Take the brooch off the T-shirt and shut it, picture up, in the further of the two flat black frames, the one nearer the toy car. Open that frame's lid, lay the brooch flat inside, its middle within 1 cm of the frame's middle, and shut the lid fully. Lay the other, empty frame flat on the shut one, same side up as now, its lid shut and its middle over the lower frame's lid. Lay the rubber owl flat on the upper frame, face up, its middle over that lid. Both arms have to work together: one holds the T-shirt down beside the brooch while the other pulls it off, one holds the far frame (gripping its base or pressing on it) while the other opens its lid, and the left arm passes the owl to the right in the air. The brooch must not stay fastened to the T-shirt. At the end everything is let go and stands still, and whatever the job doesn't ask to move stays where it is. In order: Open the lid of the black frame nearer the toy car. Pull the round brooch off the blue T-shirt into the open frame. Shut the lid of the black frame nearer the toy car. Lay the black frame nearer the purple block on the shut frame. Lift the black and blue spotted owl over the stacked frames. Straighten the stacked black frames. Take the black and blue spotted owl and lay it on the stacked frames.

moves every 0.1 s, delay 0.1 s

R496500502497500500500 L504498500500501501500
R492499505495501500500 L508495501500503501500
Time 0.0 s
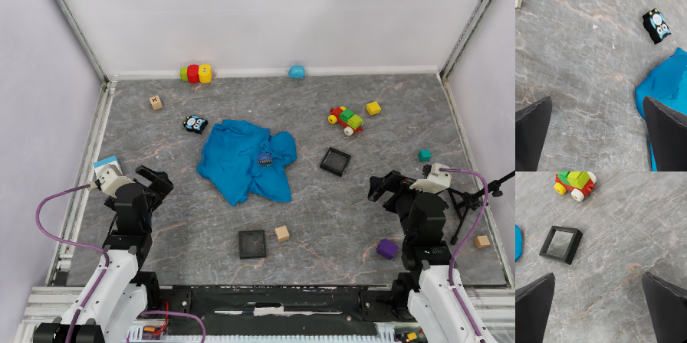C560 R577713366500526597592539490086 L422719370477542588570445545086

R481497511488502500500 L520489502500506503500
R472489519483504500500 L529482503500509505500
R468482527481506500500 L543469506501513509500
R471484530479509500500 L550457510502515511500
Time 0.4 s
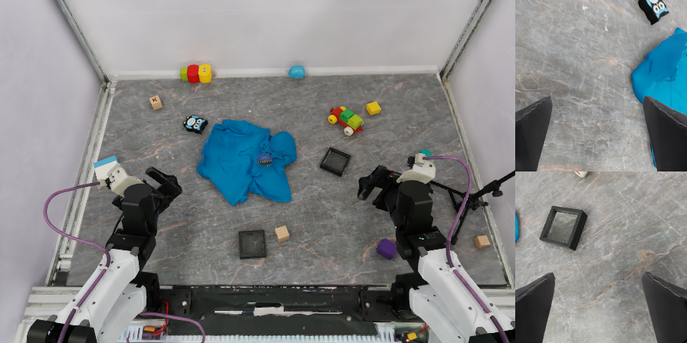C560 R569715368496541591593536488086 L429720369484545588576448540086

R476493530476511499500 L560454513503516512500
R478500529473511499500 L565459513502516513500
R480500531474511499500 L568472512502516515500
R481504531473510499500 L569477513503516515500
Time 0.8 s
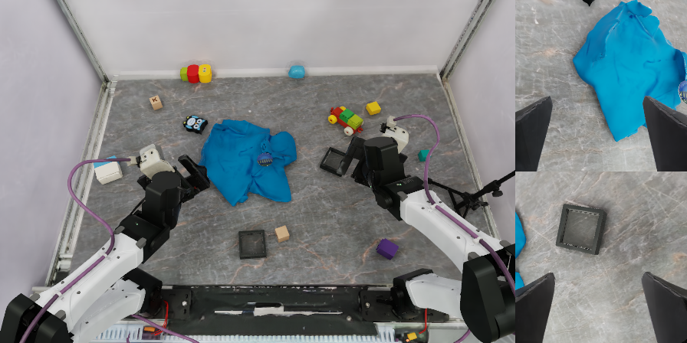C560 R559713379501563577592529475086 L451708372502542591587455519086

R485510530472509498500 L571479516506515514500
R488513528471508498500 L575476519508515511500
R492517524471507499500 L580475521511515508500
R495519520470506499500 L582478520511515507500
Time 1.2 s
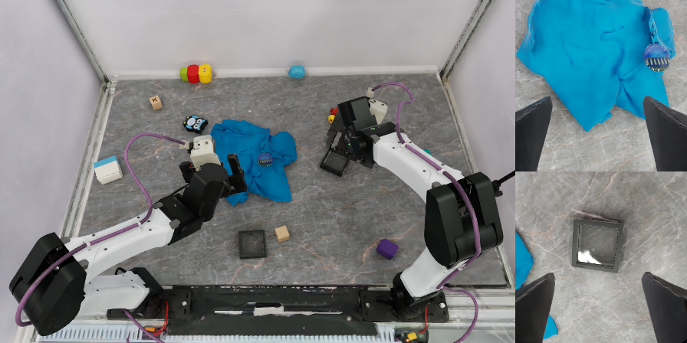C560 R552716393507581558591519462086 L474709375513547587596472501086

R503525513470506500500 L582485516512515506500
R510529508470506500500 L584489514512515505500
R513525498475505500500 L584494511512515504500
R512518493480504500500 L585497509512515503500
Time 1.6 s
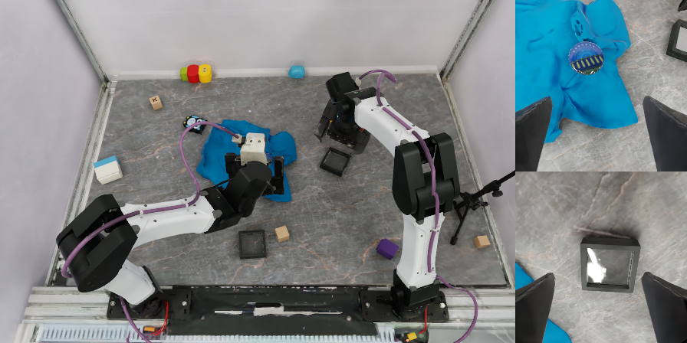C560 R551725402509593535589508455086 L499712378525545585597483481086

R507505489487502500500 L585501508512516503500
R503495492493501500500 L585504507512517503500
R502492495497501500500 L580508510511516502500
R502493497 L576511512510515501500
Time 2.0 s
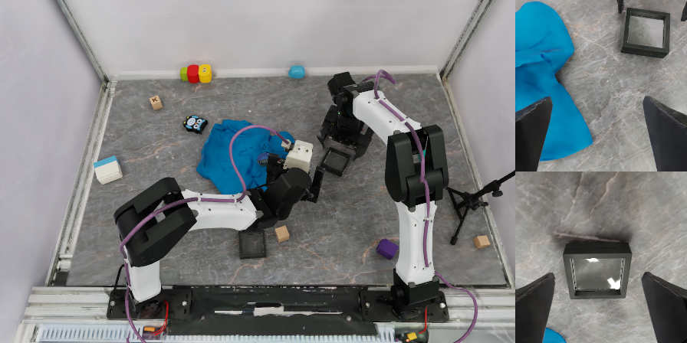C560 R553730401510597522588501453086 L523720379536543583593493464086

R502493499 L558512518508511499500
R502493499 L541511523507508497500
R501493500 L526504521506505495500
R501495501 L519496520506504494500
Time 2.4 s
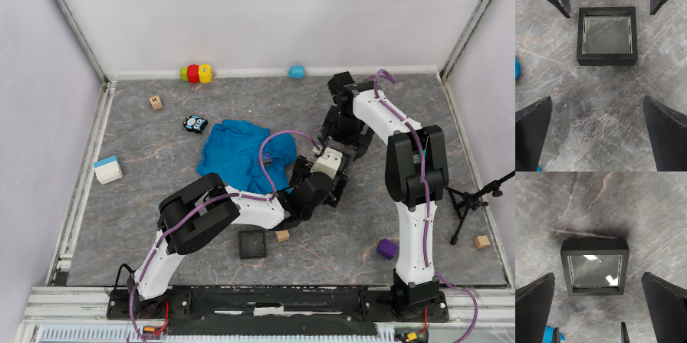C560 R553729400510597521588501453086 L538731383542543580589499454086

R501497500 L515486517506502493500
L514481514505501493500
L514479511505501493500
L513481509504501494500
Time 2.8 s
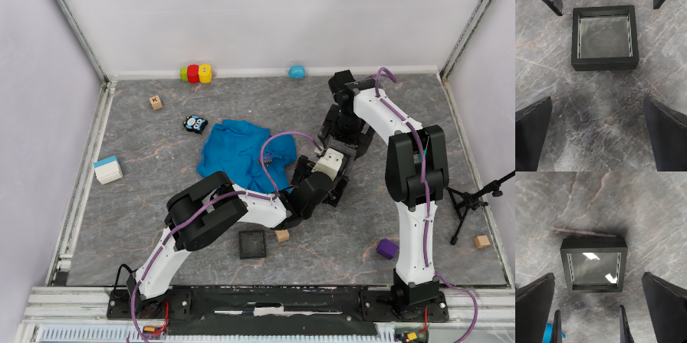C560 R553728400511597520588500452086 L539733385544541580588500452086

L512483508504501494500
L511484508503500495500
L509486507503500495500
L505491505502500497500
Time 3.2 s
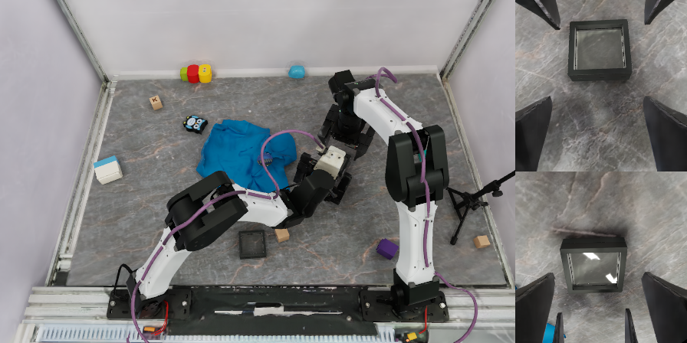C560 R553728400511597520588501452086 L542730386546538580587498451086

L501498502
L499502501
L499503500
L499502500
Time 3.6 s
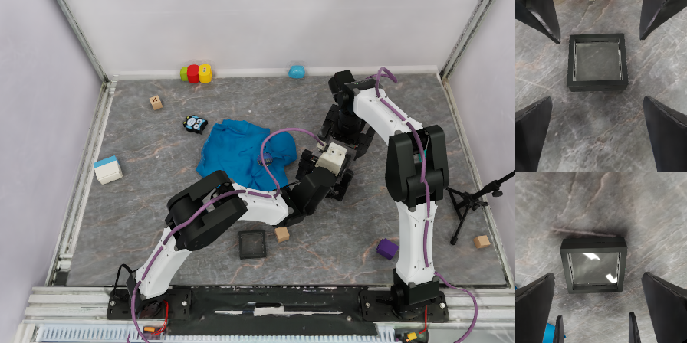C560 R553728400511597520588501452086 L543728388547536581587497451086

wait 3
R500502503 L501503502
R500504505 L503507505
R500508507 L506513511500499500500
R500513509 L508517515500498500500
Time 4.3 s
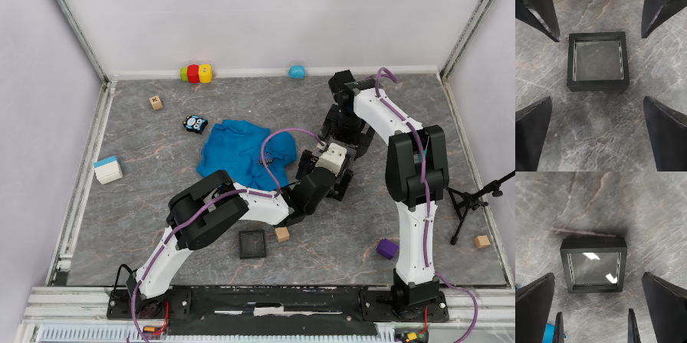C560 R553728400511597520588501452086 L543730388546536581587497451086

R500517509 L507516514
R500520508 L506514511
R500520506 L505509508
R500519504 L506505507
